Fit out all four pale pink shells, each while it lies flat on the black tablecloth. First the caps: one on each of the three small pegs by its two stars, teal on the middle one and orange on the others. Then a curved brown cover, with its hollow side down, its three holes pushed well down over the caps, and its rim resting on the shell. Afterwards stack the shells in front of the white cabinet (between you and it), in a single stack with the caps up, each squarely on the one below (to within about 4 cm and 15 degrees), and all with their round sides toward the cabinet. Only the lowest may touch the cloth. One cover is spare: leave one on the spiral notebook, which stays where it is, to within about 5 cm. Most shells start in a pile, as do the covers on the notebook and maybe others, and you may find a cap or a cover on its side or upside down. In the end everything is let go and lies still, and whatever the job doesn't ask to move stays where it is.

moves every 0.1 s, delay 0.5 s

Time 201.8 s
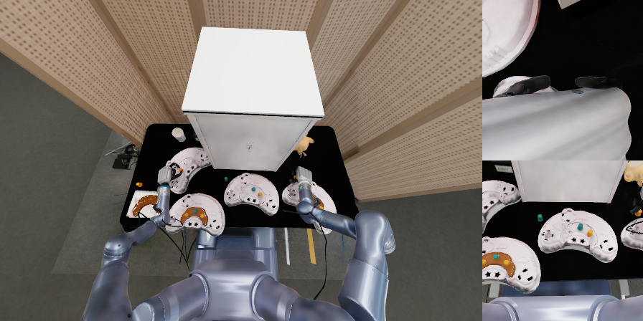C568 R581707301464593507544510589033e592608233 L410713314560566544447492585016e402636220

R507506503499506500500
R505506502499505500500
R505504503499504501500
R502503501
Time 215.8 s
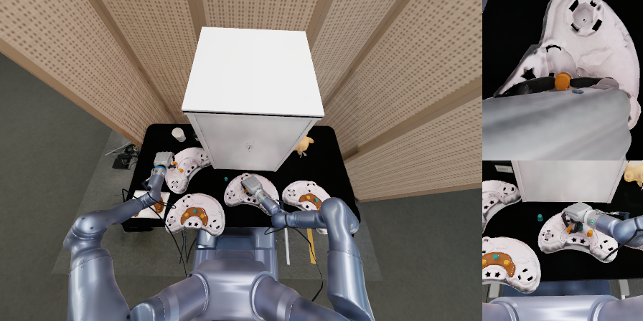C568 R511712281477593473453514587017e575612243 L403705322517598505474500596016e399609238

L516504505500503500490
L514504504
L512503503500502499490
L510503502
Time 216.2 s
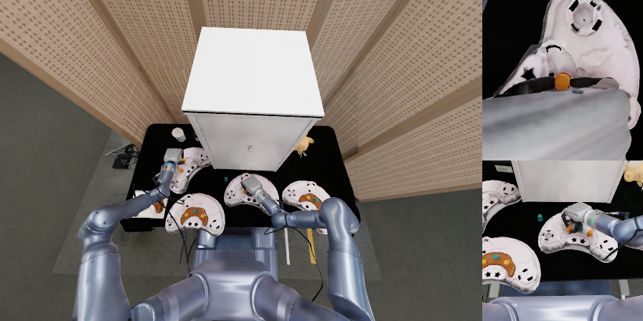C568 R511712281477593473453514587017e575612243 L415705327517598504479500598016e405610241

L509503503500502500490
L508502503
L507504501
L504506501
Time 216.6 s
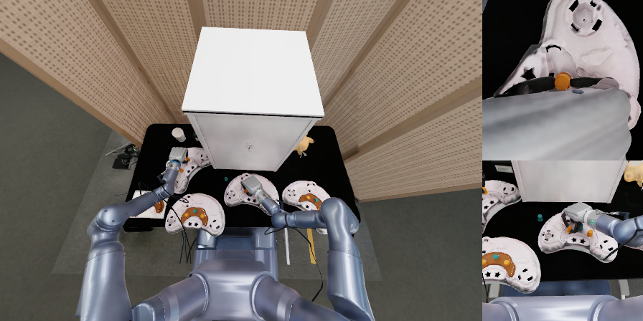C568 R511712281477593473453514587017e575612243 L420706329517598503483500598016e408612243

L504505500
L502502500
hold
hold
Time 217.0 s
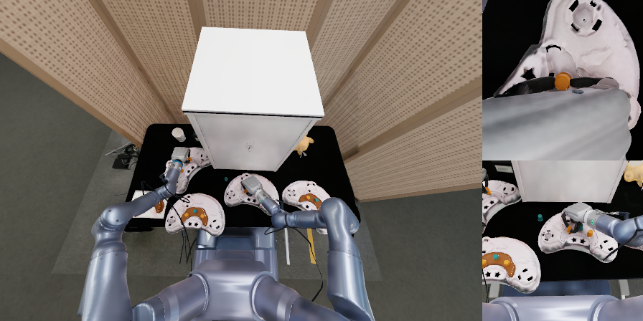C568 R511712281477593473453514587017e575612243 L422708330517599503484500599016e410613243

hold
hold
hold
hold
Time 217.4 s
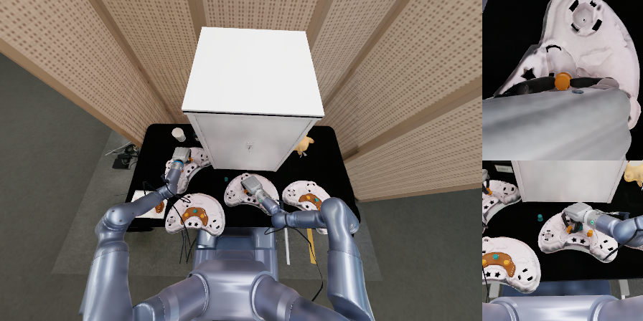C568 R511712281477593473453514587017e575612243 L423709330517598503485500599016e411615243

hold
hold
R500502501 L500503499500501500490
R499504502 L499505499
R499503501 L499507499
L500507500
L500504499
L500502499
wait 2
R500499501500501500527 L499502500
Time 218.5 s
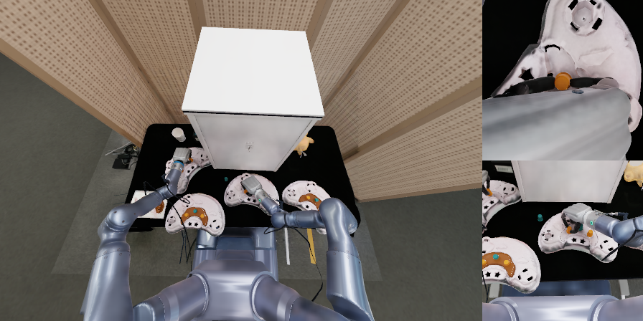C568 R510713281477593472452514587017e574613243 L423711330517598503485500599016e411617242

R500499501500501500527 L499505501
R499490500500500500515 L500504500
R500482499 L501502499
R503482502500501501500
R506487503501502501500
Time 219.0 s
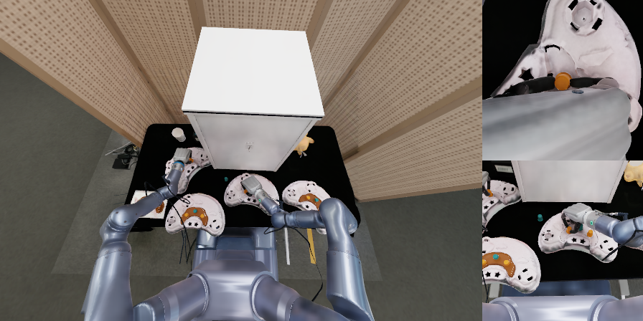C568 R511713281477593472453514587017e574612243 L423711330517598503485500599016e412618242

R518489499502507502500
R530487497503511503500
R530490498502510503500
R530492496502509503500
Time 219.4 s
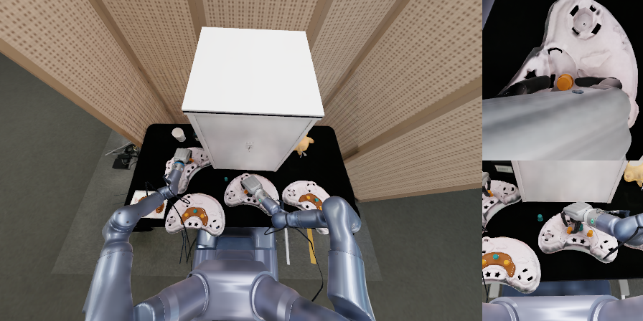C568 R510709280476593472453514587032e575609244 L423713330517598503485500599016e412619242

R534493493503510504500
R538495492503512504500
R524497496502508501500
R523498495502507501500
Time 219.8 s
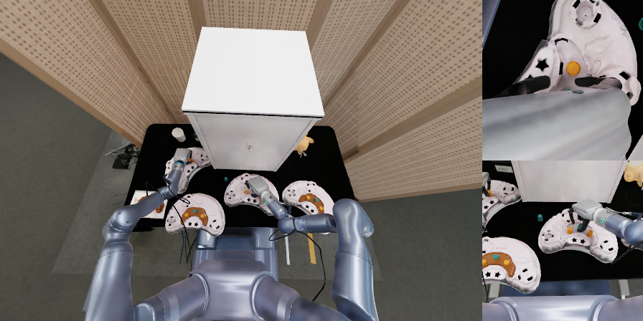C568 R518704279470593477461511591032e582608241 L423713330517598503485500599016e412619242

R529497492503509503500
R539499489503512503500
R523499494502507502500
R523500493502507501500
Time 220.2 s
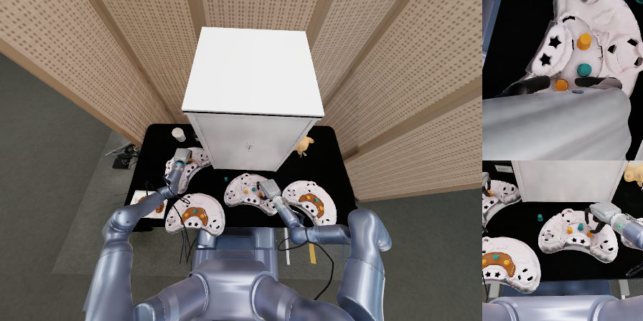C568 R530702276463592484474506596032e592609233 L423713330517598503485500599016e412619242

R530499491504509503500
R538501488503511503500
R524500494502507501500
R523500493503507501500
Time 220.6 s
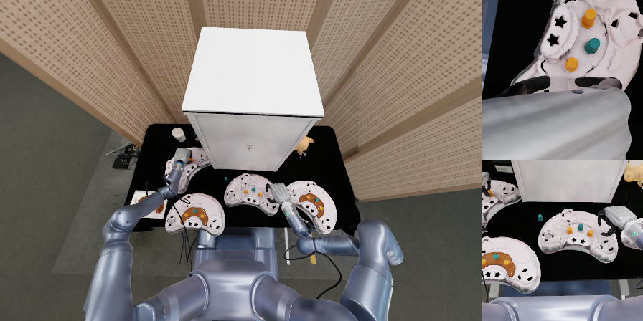C568 R541701273457590492485501599032e598611225 L423713330517598503485500599016e412619242

R529500490504509502500
R537503486503511502500
R522501492502506502500
R522502492502506501500
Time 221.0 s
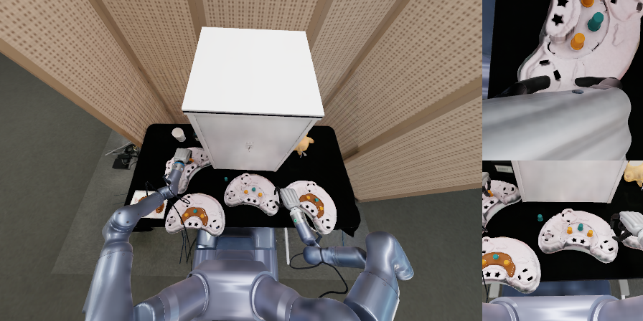C568 R552701269453588501497497600032e603613217 L423713330517598503485500599016e412619242

R529501490503509502500
R536503485503511502500
R522501491503506501500
R522501491503506501500
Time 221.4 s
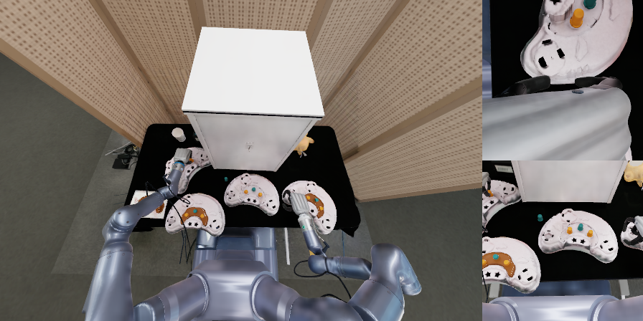C568 R563702265451586511509493599032e605615208 L423713330517598503485500599016e412619242

R527501489504509503500
R531503487503510502500
R521502491502506501500
R517500493502505501500
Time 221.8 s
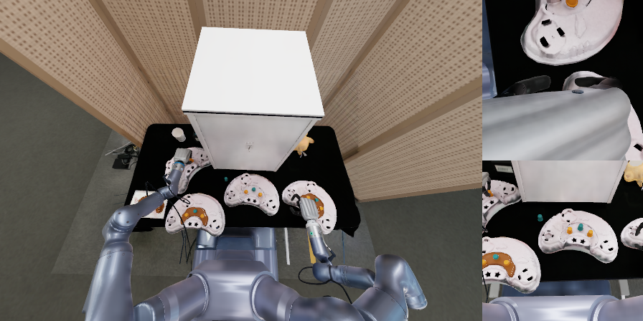C568 R573702261450584520521490597032e607616201 L423713330517598503485500599016e412619242

R516500493502505501500
R515500494502505500500
R511500495502504500500
R509500497502503501500
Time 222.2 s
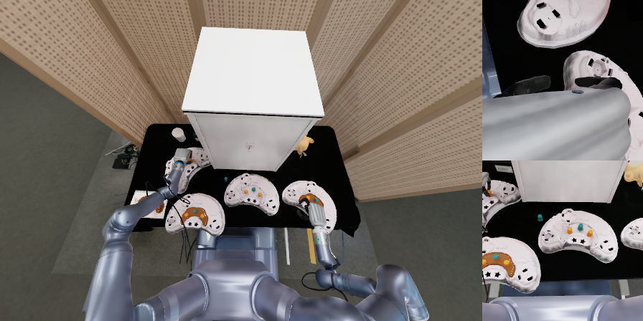C568 R583703256449581529532487594032e607618195 L423713330517598503485500599016e412619242

R508499497
R508499497501502500500
R509499497501503500500
R509500497501503500500
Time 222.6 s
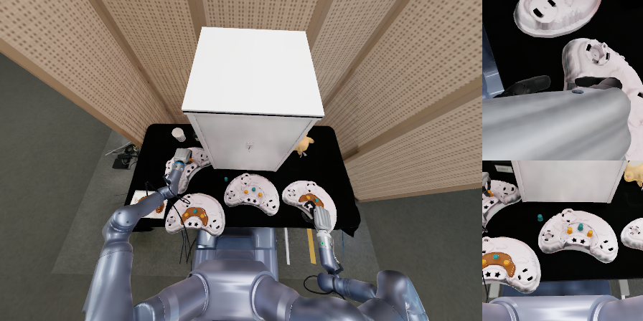C568 R589703253450580534538485591032e607619191 L423713330517598503485500599016e412619242

R506500499
R504499500
R503499501
R502499501
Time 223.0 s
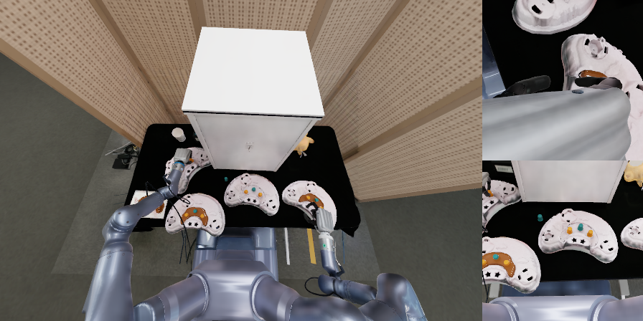C568 R592703252450578537541484590032e607620190 L423713330517598503485500599016e412619242

R502499501
R502499500
hold
hold
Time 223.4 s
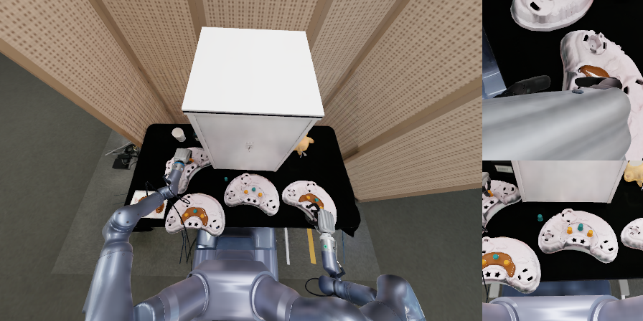C568 R593703251450578538542483589032e607620189 L423713330517598503485500599016e412619242

hold
L500500500500501500528
L500500500500501500528
L499490500499500500516
L499482500499500500505
L500482502
L501487502502500500500
L510491491503504497500
L515490483505507496500
